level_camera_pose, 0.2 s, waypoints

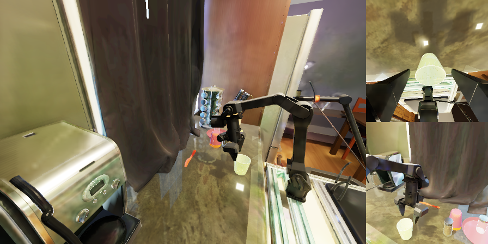R 276 421 578, 22 97 -14, 56 0 83, 86. Camera 523, 0 39 92, 100 0 0
R569605395522597486556500583086

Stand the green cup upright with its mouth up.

R568601395516598489556500583086
